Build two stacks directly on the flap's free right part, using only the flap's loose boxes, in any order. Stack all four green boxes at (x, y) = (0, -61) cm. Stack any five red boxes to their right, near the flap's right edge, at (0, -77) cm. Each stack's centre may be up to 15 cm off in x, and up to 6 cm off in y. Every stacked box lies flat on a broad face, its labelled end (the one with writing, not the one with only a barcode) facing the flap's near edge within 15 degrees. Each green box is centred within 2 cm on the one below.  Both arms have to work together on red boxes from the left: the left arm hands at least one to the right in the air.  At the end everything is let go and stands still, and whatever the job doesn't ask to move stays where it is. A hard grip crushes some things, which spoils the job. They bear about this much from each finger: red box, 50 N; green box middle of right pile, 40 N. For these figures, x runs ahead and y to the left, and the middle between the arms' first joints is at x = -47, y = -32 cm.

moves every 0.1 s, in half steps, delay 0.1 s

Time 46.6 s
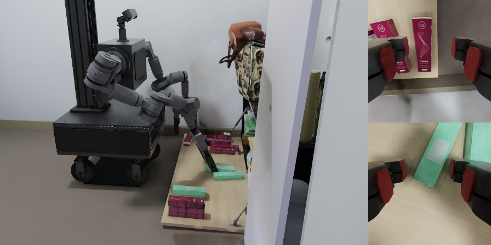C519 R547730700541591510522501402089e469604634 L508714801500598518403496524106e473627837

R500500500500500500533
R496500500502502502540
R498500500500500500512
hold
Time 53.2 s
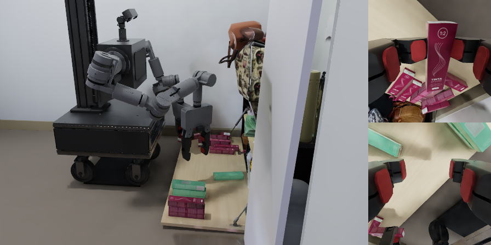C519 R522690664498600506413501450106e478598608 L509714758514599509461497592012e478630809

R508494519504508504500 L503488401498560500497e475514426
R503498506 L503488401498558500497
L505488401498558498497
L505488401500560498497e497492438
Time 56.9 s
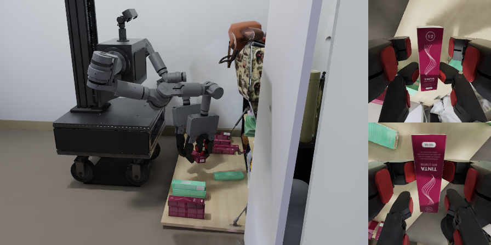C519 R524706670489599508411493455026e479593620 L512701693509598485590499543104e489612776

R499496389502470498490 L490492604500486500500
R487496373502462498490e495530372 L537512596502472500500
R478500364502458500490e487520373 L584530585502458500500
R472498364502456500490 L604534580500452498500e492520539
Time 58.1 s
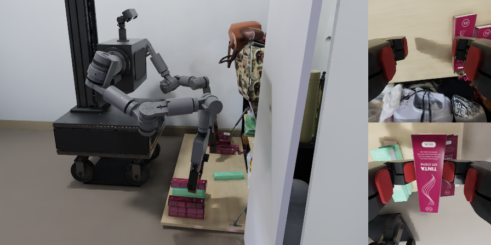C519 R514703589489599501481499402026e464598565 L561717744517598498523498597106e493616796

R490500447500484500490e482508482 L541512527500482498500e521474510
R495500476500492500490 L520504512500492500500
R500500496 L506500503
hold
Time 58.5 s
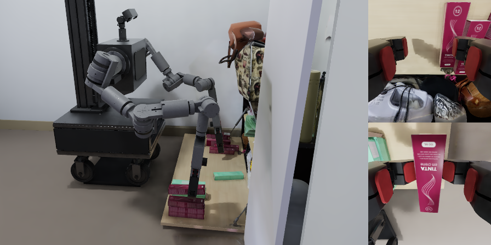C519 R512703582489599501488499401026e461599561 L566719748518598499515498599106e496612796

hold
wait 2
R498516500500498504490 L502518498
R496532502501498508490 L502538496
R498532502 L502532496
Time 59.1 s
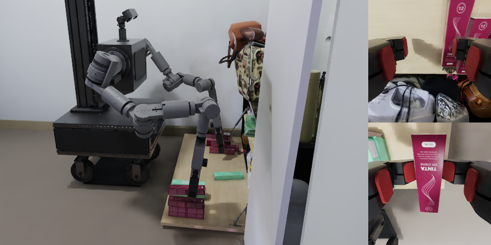C519 R511706583486599502488500401026e461599562 L567722747518598498515499599106e496613796

R500526500 L500522498
R502514502500500502540 L494514499
R500504500500500502540 L490508497e501502510
R496502502500500500540 L477504497e498508514
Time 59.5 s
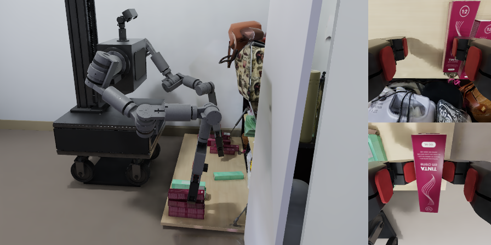C519 R511710583484599502488500401044e463600564 L566725747519598499516498599106e495614795

R500500500500500500540 L469502496
R500476500500500500540 L465502496
R500450500500500500518e502494498 L463502496
R518442532501498494500e509498507 L466502498
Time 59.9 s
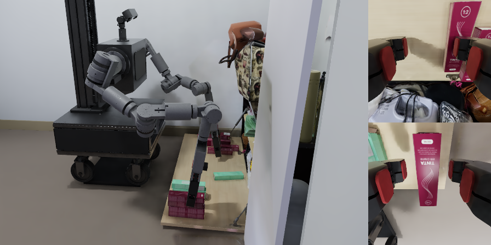C519 R511705583484599502488500401106e464599565 L560725745519598498517499599106e492617798

R533442563501496490500 L465502496
R547468593500494486500 L465502496
R559492612500492480500 L464502498
R562502614500492480500 L477480507
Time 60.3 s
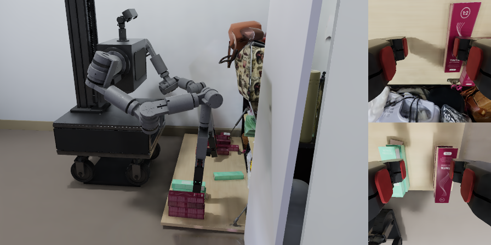C519 R522697601496600502492501400106e467599570 L554725744519598498517499599106e489621801

R562502614500492482500 L490456517e489510511
R562500616500492480500 L486458556499498494500e472528550
R560500616502492480500 L476468587499498488500
R560500616502492480500 L477478577501500492500
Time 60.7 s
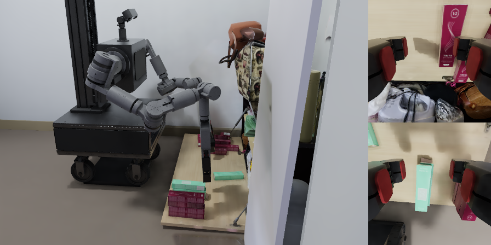C519 R534697625510600502498502400106e472602582 L549717754523597497515499599106e485625808

R560500614500492482500 L485490560504500496500
R560506614500492482500e514510581 L495494525
R560512616500492480500e508512584 L497502510
R561532606500494480500
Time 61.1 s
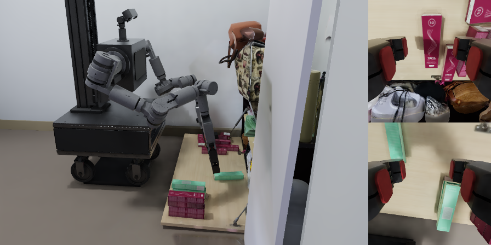C519 R548698649524597502504501400106e475603597 L547715760525597498516498599106e481627817

R553556605500494484500
R544566587500494486500 Le491508491
R537566576501494488500 Le489508491
R527548557501496492500
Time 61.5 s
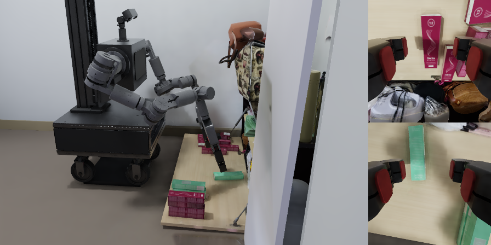C519 R558712668534594504508501400106e474606612 L547715761525597498515498599106e480628817

R518534534501498494500
R508516519
R501504506
hold
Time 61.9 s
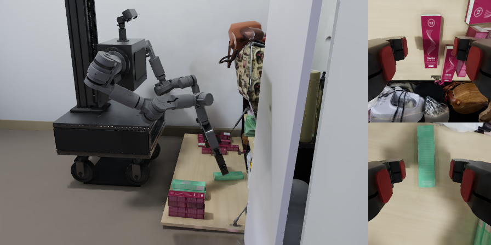C519 R559716672536593505509502400106e472607618 L547715761525597498515498599106e480628816

hold
hold
R490518503
R479538507500498500500
R484552504
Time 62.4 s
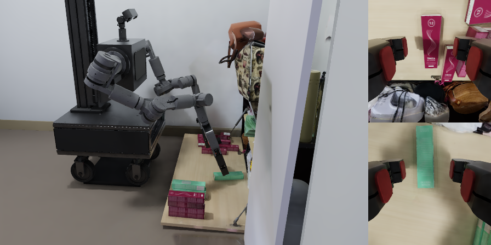C519 R558720673536593505510501401106e472608618 L547715761525597498515498599106e480628816

R494562503
R498548502e498496516
R500530504e503492510
R500514502500500500460
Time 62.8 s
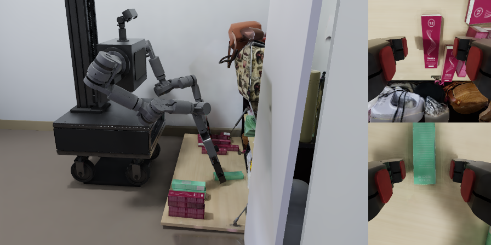C519 R556731673535593505510501401106e470609620 L547715761525597498515498599106e480628816

R498500504500500500460
R500500500500500500460
R500502498500500500460
R500500500500500500466
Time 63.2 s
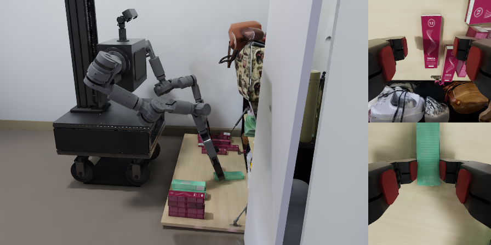C519 R556731673536593505510501401025e470609621 L547715761525597498515498599106e480628816

R500500500500500500487
R500474502500500500493
R500450500500500500493
R475436477500502500493
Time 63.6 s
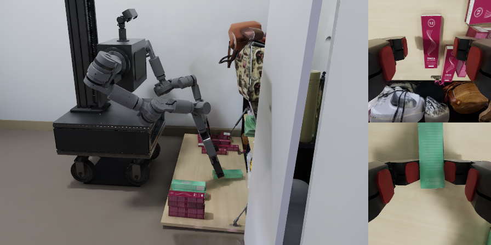C519 R556726674536593505511501401018e470609616 L547715761525597498515498599106e480628816

R448434454500506500493
R423452426498510500493
R407468414498512500493e477520392
R404470419500510500493e474512400
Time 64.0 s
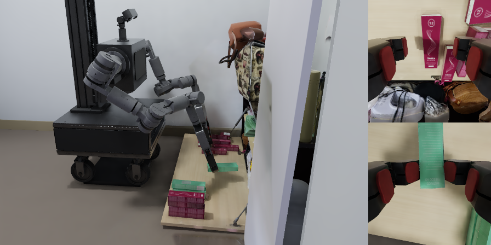C519 R541714662537593503505502400018e468612599 L547715761525597498515498599106e480628816

R403472413498510500493
R403472415498512500493
R405474412498512500493
R404470423500510500493
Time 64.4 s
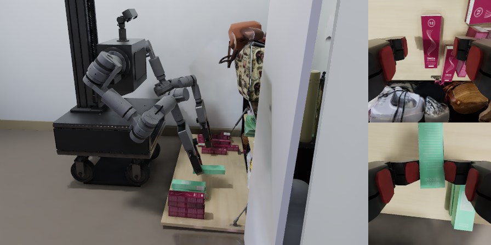C519 R520708645536593500497501400018e461615581 L547715761525597498515498599106e480628816

R406472418498512500493e462496430
R413472428498510500493e465492438
R422476433500508500493
R444484450500506500493
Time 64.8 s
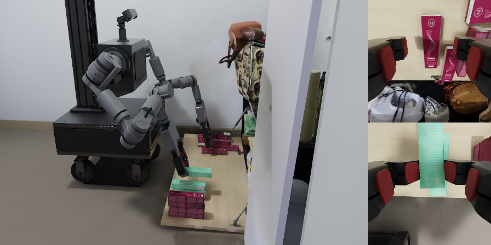C519 R501702630536593497490500400018e453615569 L547715761525597498515498599106e480628816

R464490466
R484496484
R496498496
hold
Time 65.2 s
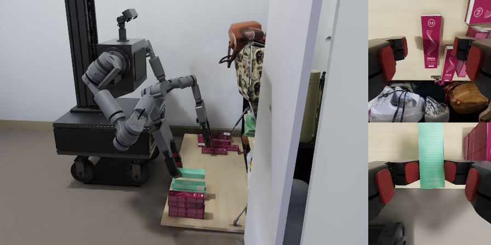C519 R496701626536593496489500401018e449615564 L547715761525597498515498599106e479629816

hold
L498520502
L495542507
R504520502500502500493 L496556504
R508540501500504500493 L496564502
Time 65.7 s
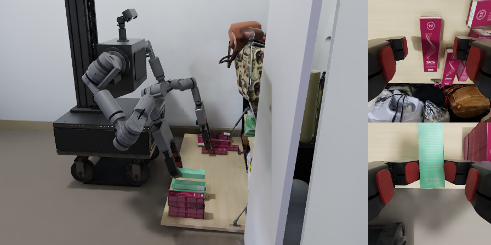C519 R498702625536593496488500401018e448615564 L546723761525597498515498599106e478630817

R506538501 L498546500
R504530502 L500530500
R502516500500500498540 L502514500500500500460
R500504500500500498540 L500502498498500500460
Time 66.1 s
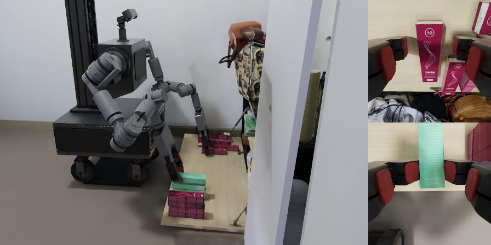C519 R498708626536593495487500401019e447616564 L546730762525597498515498599059e475631817

R500500500500500500540e516486498 L500500500500500500460
R500500500500500500540e518484496 L500502502500500500460
R500474498500500500540 L500500500500500500466
R502448500500500500524 L500500498500500500488
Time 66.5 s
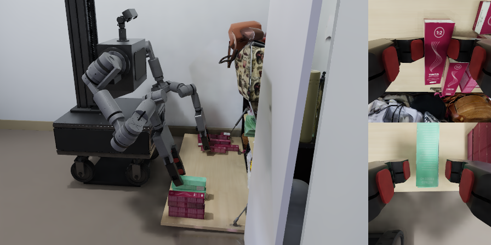C519 R497708626536593495487500401086e449615565 L546730762525597498515498599020e475631817

R514438520503516508528 L500474500500500500494
R527430545508530513508 L500446500500500500494e509494495
R534450567512540519500 L484438464500514500494
R546468583514548520500 L465438426500528500494
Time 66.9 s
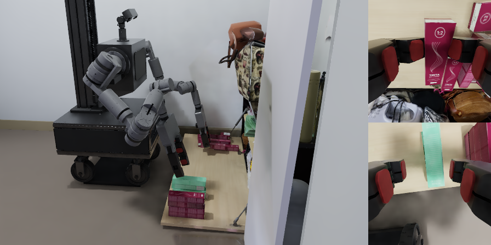C519 R503694633527596494467503406106e461611577 L546722760525597498519497598017e477630815

R546476585514552520500 L454452399500538498494
R548474585514550520500 L448466385498542498494
R551476579514550520500 L446472381498542500494
R550476583516552520500e539460588 L445470378500544498494e502498429
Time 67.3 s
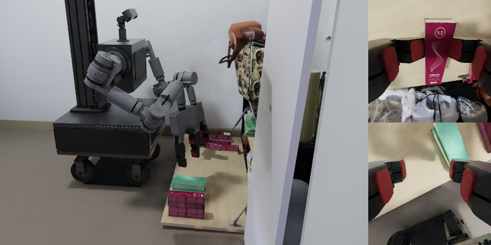C519 R512690650509600498433504426106e473605596 L534713736523597489547499588017e480629806

R547476575514548518500e531456579 L448472381500544498494e495498426
R544478567512542517500 L446472381498544498494
R536480550507530511500 L443472378498544500494
R528486529505520505500 L446472381500544500494
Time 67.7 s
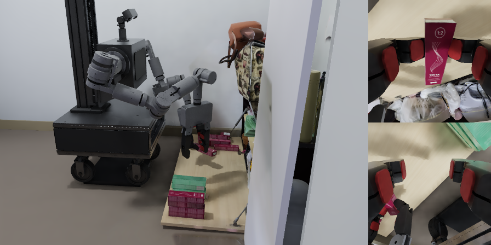C519 R521687665497600506414500449106e479598609 L523708711519596482573498568017e481626792

R518490514502510502500 L449474391500540498494
R512492503 L454476399498536498494e507470437
R510494497 L467482423498528500494
R508496497 L478488450500518500494
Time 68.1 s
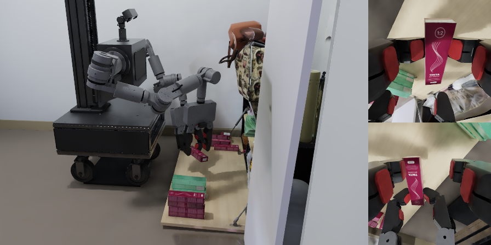C519 R522686666495600508412499453106e480595612 L513702689514596476589499546018e483621780

R508496497 L489492475500508500494
R506496499 L498498496
hold
hold
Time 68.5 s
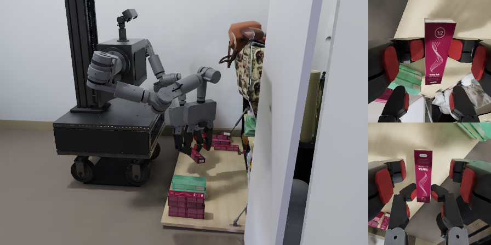C519 R522686666495600508412499453106e480594613 L512702687513596476590498543018e483619776

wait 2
R499520512500502504500
R499542524501504508500
R498556534501502510500
R498564536501502510500
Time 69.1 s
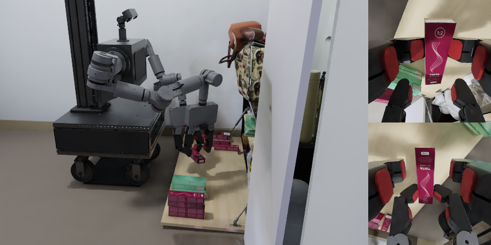C519 R522693670490599508411495455106e480593617 L512702687513596476590498543018e483619776

R497552525
R499536512
R498520504500500500460
R500506500500500500460
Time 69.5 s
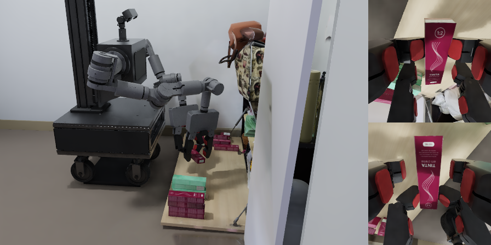C519 R522701674488599509410494456083e479592624 L512702687513596476590498543018e483619776

R500500500500500500460
R500500500500500500460 L500500500500500500495
R500500500500500500460
R500500500500498500476
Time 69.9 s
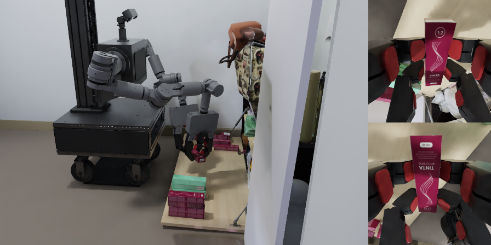C519 R522702673488599508410493456031e479592624 L512701686514596475590498543013e484619777

R500500500500500500480 L502494504500500500540
R500500500500500500481 L505486507500500500540
R500500500500500500481 L509484511500500500540
R500500500500500500482 L514486513500500500540
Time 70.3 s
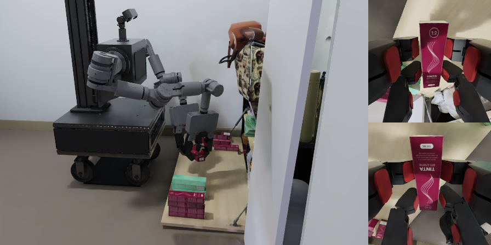C519 R521702673488599508411493456027e479592623 L513700688513596476590498543049e484619778

R513500476500500500484e508488481 L499484526500500500540
R525500453500500500485e511484471 L483482540500500500526e510508533
R525496421502492500485 L488482566500500500527e513512557
R525496386500484500490 L499486593500500500505
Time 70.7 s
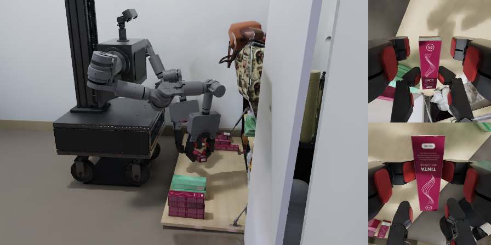C519 R525702667488599509411494454027e480591619 L511696694513596475590499543105e486619783

R499494373502470500490 L517490591
R480492367502458498490 L529500591
R474490364502454498490 L524500564
R470492367502454498490 L515502543
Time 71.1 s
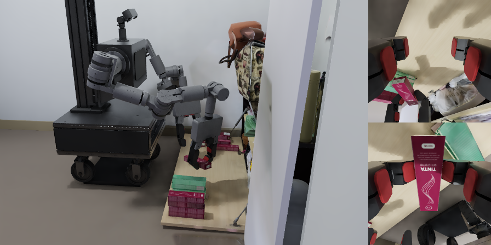C519 R524699637488599506429496430027e478595596 L517695715514596476590498543106e488622798

R470492367502454498490 L507502521
R473490368502454498490
R470490365502454498490
R470490367502454498490
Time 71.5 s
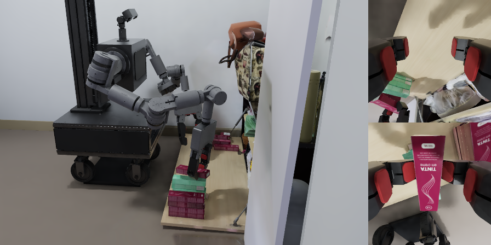C519 R518697609488599503458498409027e471597576 L517695717514596476590498543106e488622802

R473492376502458498490
R475492386502462500490
R480494416502472500490
R488496445500482500490
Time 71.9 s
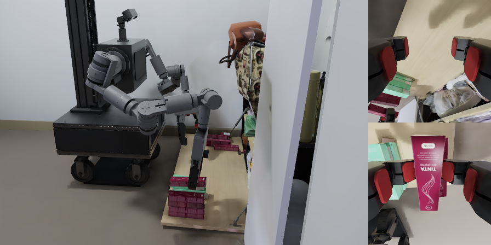C519 R513696587488599501482499402027e464597563 L517695717514596476590498543106e488622802

R495498476500492500490e489508493
R499498494e496510500
hold
hold
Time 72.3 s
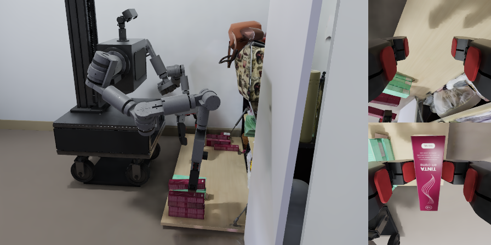C519 R513695582489599501487500401027e462597561 L517695717514596476590498543106e488622802

hold
R500518500500498504490
R498534500501498508490
R500532500
R500526500
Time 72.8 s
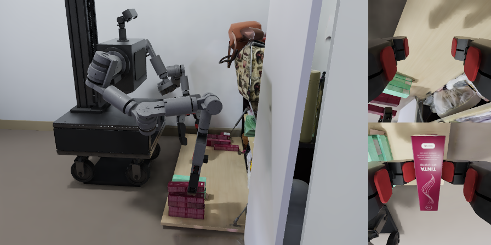C519 R511700582484599501488500401027e464598563 L517695717514596476590498543106e488622802

R500514502500500502540
R500502500500500502540
R500498500500500500540
R500500500500500500540e497512506
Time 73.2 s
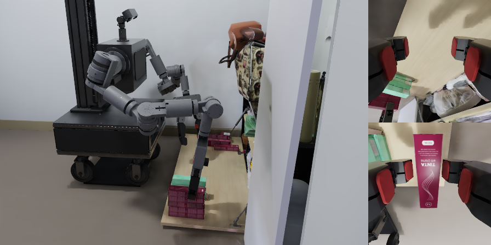C519 R512702583484599502488500401066e464598564 L517695717514596476590498543106e488622802

R500476500500500500540e500504504
R502450500500500500516
R496430500
R500414500
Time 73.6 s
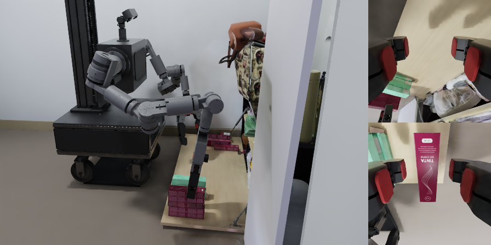C519 R512693583484599501488499401106e466596564 L517695717514596476590498543106e488622802

R500432500
R502454500
R500478500
R498494500
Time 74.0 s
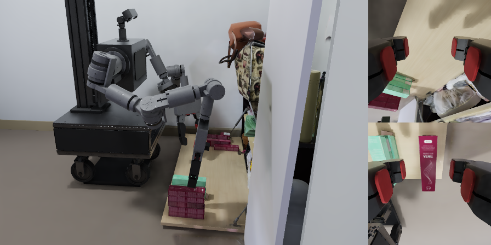C519 R512682583484599501488499401106e467591563 L517695717514596476590498543106e488622802

hold
hold
hold
hold
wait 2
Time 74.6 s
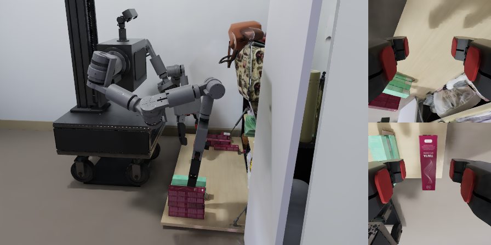C519 R512682583484599502488500401106e467591563 L517695717514596476590498543106e488622802

hold
hold
hold
hold
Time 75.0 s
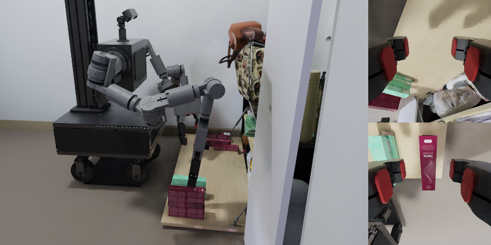C519 R512682583484599502488500401106e467591563 L517695717514596476590498543106e488622802

hold
hold
hold
hold
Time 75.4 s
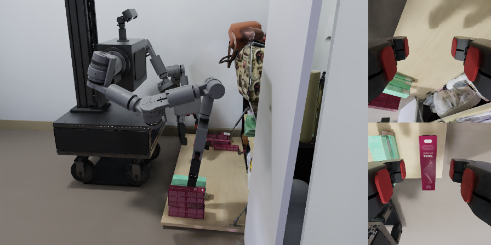C519 R512682583484599502488500401106e467591563 L517695717514596476590498543106e488622802

done
